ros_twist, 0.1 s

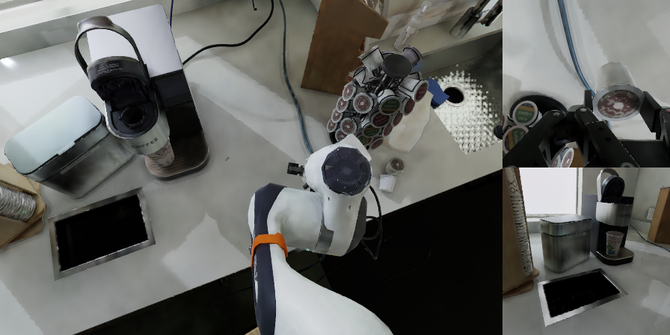R 379 -308 165, 26 -22 -94, 62 79 -1, 49. Camera 226 -51 860, 32 -17 -93, -47 -88 0

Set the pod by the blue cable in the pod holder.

twist: {linear: {x: 0.087, y: 0.097, z: 0.076}, angular: {x: -0.01, y: 0.00, z: 0.32}}
gripper: {position: 0.010}
